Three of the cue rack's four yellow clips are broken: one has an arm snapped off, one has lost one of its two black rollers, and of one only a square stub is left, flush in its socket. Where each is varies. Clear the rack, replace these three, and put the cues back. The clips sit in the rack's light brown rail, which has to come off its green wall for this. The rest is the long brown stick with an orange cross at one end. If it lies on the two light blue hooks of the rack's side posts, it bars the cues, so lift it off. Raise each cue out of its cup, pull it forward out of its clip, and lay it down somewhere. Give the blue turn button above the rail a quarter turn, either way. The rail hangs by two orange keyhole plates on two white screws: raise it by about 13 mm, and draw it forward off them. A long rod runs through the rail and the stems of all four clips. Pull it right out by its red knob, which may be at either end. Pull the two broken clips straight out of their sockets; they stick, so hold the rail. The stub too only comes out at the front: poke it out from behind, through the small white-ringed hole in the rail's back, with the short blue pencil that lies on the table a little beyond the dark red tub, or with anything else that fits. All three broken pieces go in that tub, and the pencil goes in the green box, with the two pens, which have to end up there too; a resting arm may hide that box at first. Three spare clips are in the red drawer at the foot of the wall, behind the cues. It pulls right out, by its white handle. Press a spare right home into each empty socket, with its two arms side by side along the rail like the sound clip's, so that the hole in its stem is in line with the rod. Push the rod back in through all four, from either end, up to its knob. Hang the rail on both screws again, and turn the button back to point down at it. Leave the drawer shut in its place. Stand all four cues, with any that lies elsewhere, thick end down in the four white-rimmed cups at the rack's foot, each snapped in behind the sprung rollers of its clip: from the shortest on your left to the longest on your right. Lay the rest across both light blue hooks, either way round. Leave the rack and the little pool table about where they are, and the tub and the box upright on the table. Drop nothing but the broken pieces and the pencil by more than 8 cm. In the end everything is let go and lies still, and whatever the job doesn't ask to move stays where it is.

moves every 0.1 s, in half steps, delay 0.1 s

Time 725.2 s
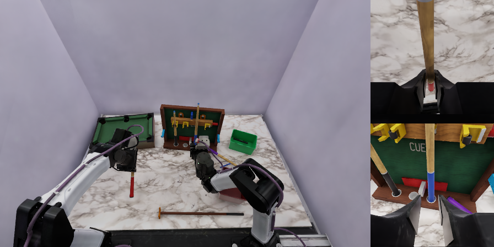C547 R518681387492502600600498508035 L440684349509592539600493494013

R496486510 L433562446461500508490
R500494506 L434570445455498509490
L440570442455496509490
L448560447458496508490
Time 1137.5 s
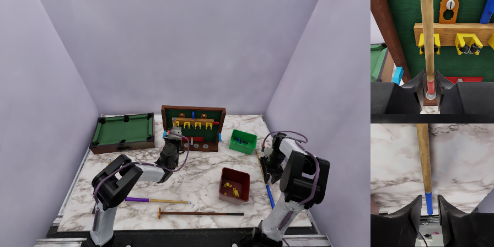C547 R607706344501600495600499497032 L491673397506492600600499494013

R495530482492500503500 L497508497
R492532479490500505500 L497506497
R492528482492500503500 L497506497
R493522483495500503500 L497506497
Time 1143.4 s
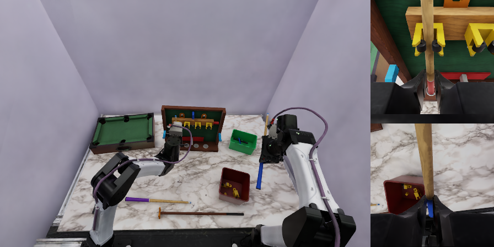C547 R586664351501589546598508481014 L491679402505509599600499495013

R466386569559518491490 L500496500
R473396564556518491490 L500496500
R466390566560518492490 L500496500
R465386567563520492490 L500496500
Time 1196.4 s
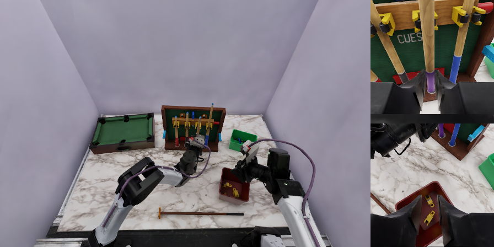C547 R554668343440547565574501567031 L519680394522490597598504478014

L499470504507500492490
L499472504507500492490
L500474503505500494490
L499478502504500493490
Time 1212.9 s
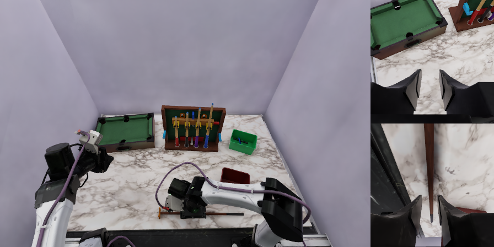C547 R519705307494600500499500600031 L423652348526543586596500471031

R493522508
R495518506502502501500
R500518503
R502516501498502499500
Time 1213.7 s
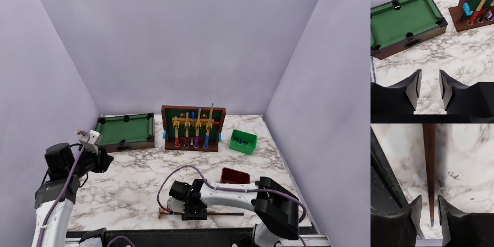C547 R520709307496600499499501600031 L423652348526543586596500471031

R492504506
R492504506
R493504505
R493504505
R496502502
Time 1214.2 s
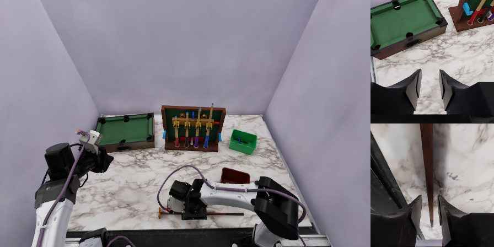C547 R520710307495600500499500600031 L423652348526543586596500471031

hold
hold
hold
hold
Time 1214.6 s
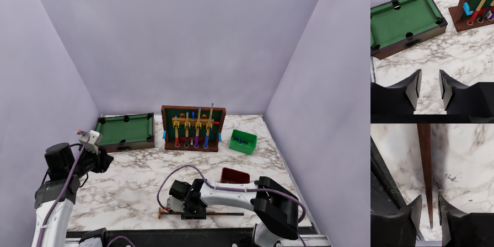C547 R520710308495600500500500600031 L423652348526543586596500471031

R500500497498500499468
R500500497498500499468
R500500497498500499480
R500500497498500499491
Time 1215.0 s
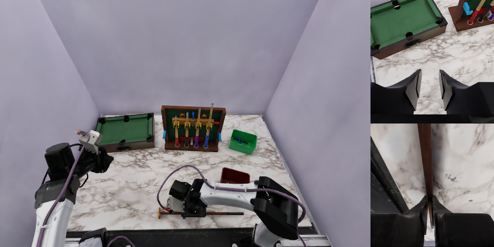C547 R520710308495600500500500600009 L423652348526543586596499471031

R501500498500500500491
R498500499500500500491
R525470487495500488491
R552438474489500477491
R540424482496506480491
R520416496506512490491
R494424510523522501491
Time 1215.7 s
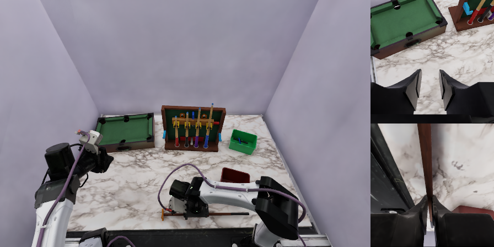C547 R524706306503600496500504600010 L423652348526543586596499471031

R479430521537530506491
R484428515544532501491
R492420512548534497491
R496402520552530492491
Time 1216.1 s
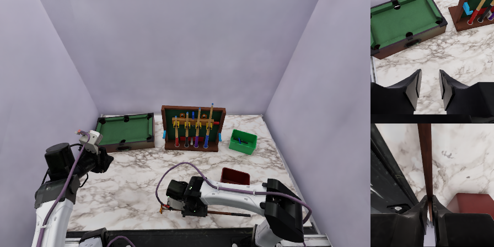C547 R522699307504600508510491599010 L423652348526543586596499471031

R496388531555526492491
R489378555558516492491
R488378572559508488491
R481388598557498486491
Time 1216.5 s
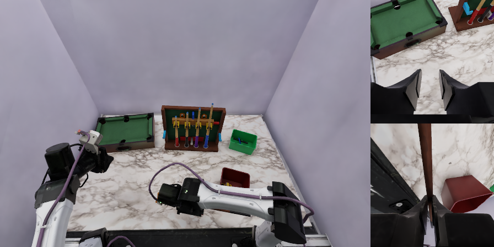C547 R518685310508595529517470594010 L423652348526543586596499471031

R472396617556490488491
R474412618548488491491
R475422616542488494491
R476430612540488497491
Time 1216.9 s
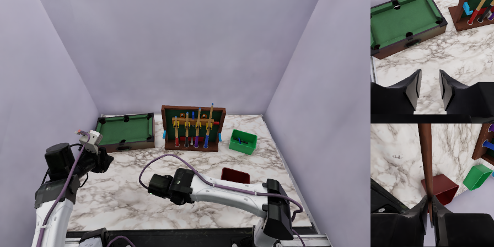C547 R512674324510587548513451586010 L423652348526543586596499471031

R480446581530490499491
R476448582530490502491
R473448588531490504491
R470442604534492506491
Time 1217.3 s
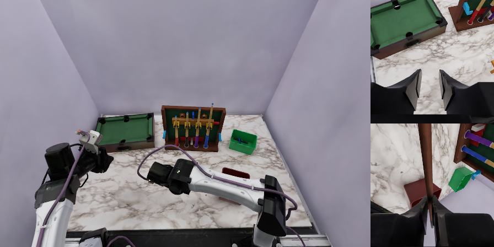C547 R511670334509582556507443582010 L423652348526543586596499471031

R476448588532494506491
R475446590533494508491
R475444592534494506491
R473440607539494507491
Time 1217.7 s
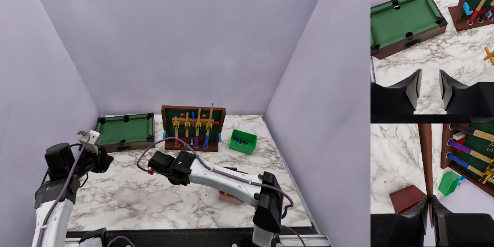C547 R508668345507577563505437577010 L423652348526543586596499471031

R478444592533496508491
R479442593536496508491
R479436596537494509491
R477432608542494510491
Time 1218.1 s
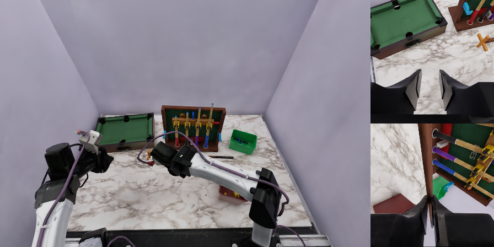C547 R507666357504572570502430572010 L423652348526543586596499471031

R483438592537498509491
R489444594537498509491
R491452596537498506491
R495456600537498506491
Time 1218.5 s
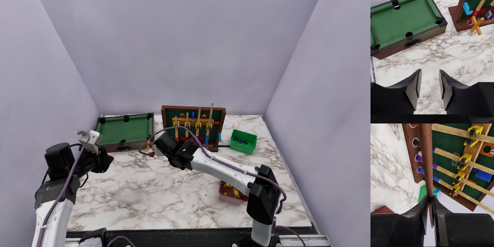C547 R505663369500564577501423564009 L423652348526543586596499471031

R508482600529500504491
R515502595521500503491
R507502570516500503491
R503512554509502505491
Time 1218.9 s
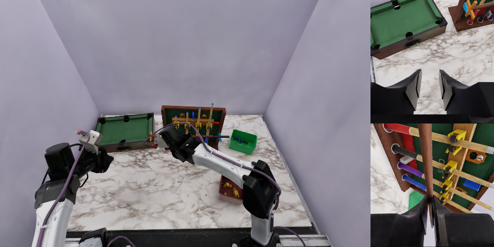C547 R508664383501557582500418557009 L423652348526543586596499471031

R498514538505502510491
R496508529505502510491
R496506526505502510491
R502504528508506509491
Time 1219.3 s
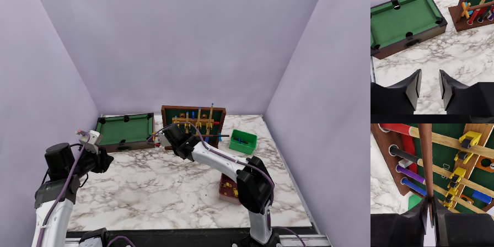C547 R509669387502558581499419558010 L423652348526543586596499471031

R501502530508504509491
R498502530508504509491
R495498527509502511491
R496494523509502508491
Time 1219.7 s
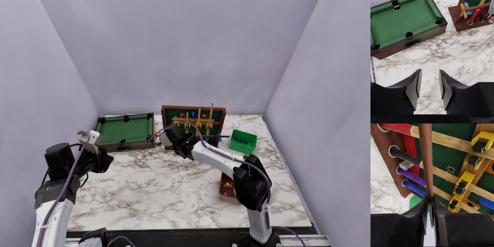C547 R510673390504559580500420559010 L423652348526543586596499471031

R496490520509502508491
R500494518508504507491
R501498517506504505491
R501494517508504507491
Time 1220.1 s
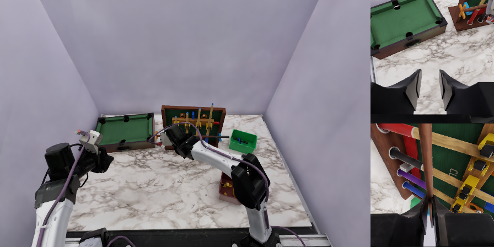C547 R511675391504560580500420560010 L423652348526543586596499471031

R498488514508502507491
R498486511508502507491
R496484510508502507491
R496484510508502507491
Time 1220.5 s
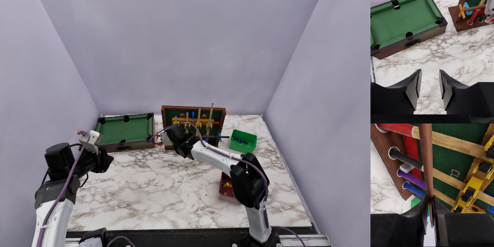C547 R511676392505560580501420560010 L423652348526543586596499471031

R495484512508502507491
R496486510508502507491
R496486510506502505491
R498488506505500504491
R499492504
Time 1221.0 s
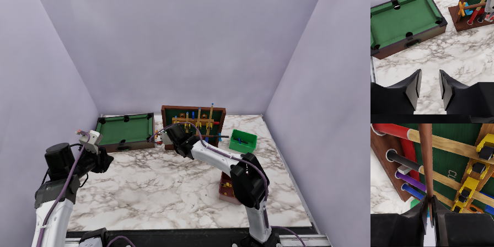C547 R511675393504558581502419558010 L423652348526543586596499471031

R499492502
R500494500
R500496500
R500496500
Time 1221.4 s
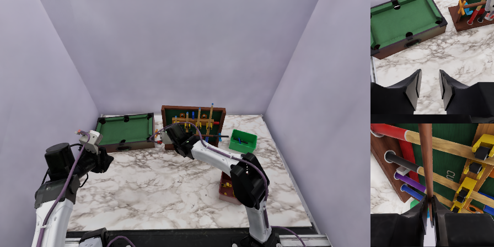C547 R510675393503558582503418557010 L423652348526543586596499471031

R500496500
R500496500
R500496500
R500496500
R500496500
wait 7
R499498502503500503491
R496502505505500504491
R496508505505500504491
R497514503
R500524500
R503534497
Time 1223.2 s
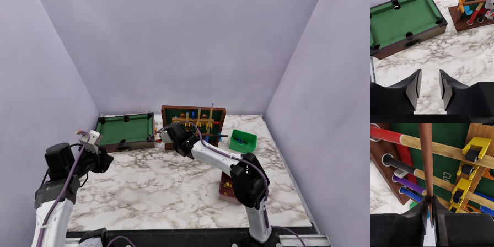C547 R509674395502555583505417555010 L423652348526543586596499471031

R504534495
R507534495
R507536495495500496491
R509540492494500495491
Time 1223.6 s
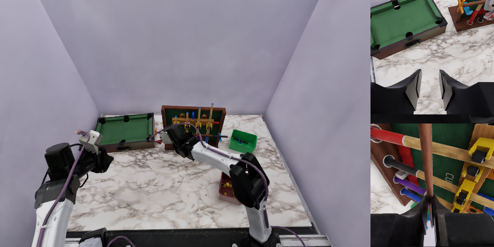C547 R510675394502555583505417555010 L423652348526543586596499471031

R508536494494500495491
R507534492494500495491
R505530494495500496491
R505530494495500496491
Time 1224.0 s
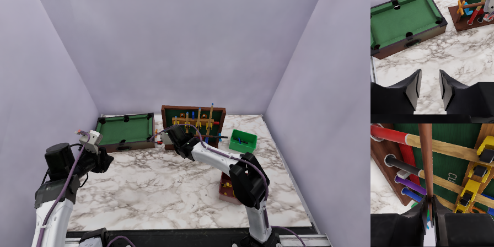C547 R510676394502556583505417555010 L423652348526543586596499471031

R505530494495500496491
R505528494495500496491
R504524495495500496491
R501516498
R500510500
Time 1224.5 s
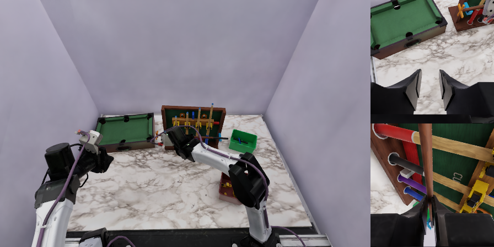C547 R511678394503557582504418557010 L423652348526543586596499471031

R500510500
R500510500
R500508500
hold
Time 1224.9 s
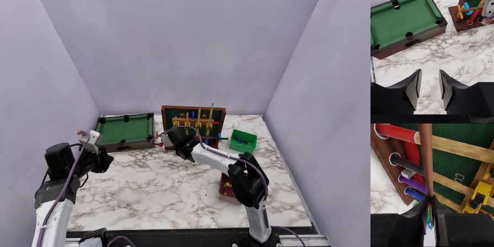C547 R511679394503557582503418557010 L423652348526543586596499471031

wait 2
R500502500500500500523
R500502500500500500523
R500502500500500500521
hold
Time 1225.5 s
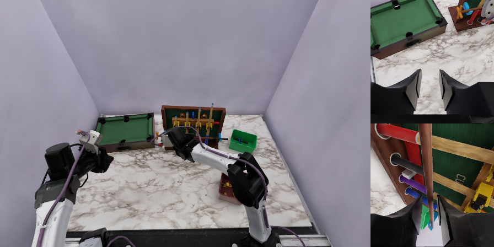C547 R511680394503557582503418557030 L423652348526543586596499471031

hold
hold
hold
R507488471498504499500
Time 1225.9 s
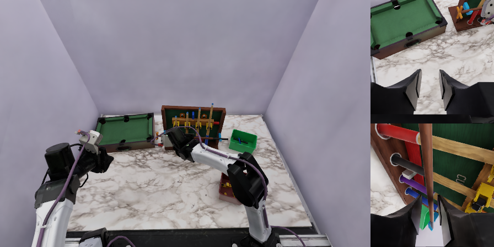C547 R511680394503557582503418557031 L423652348526543586596499471031

R512480444497508497500
R510468421497508500500
R511442409500508506500
R504432405503502521500
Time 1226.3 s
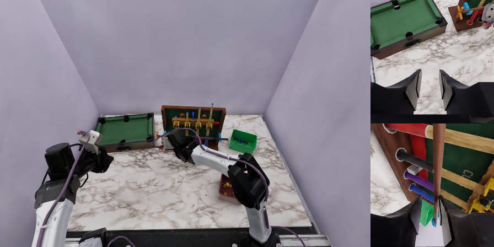C547 R512681389505559581504419558032 L423652348526543586596499471031

R501428413507498535500
R517428420508500539500
R526426422507498541500
R516436439507498535500
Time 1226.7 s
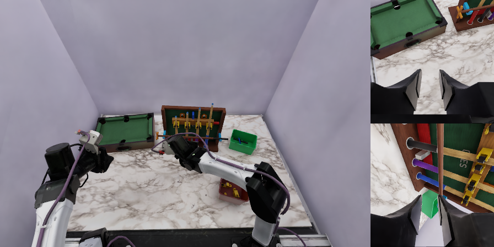C547 R514674376498559581511420558032 L423652348526543586596499471031

R516442439506496532500
R518450444506496529500
R524462439503496524500
R514464457504496520500
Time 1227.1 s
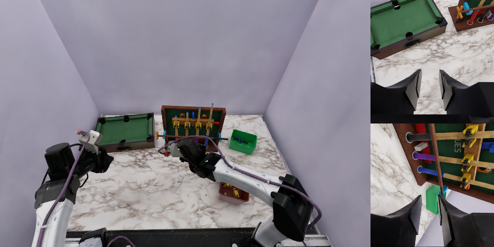C547 R519668368491556582520420557032 L423652348526543586596499471031

R510462464505496518500
R509472468504496514500
R513478467502496513500
R511472470504498514500
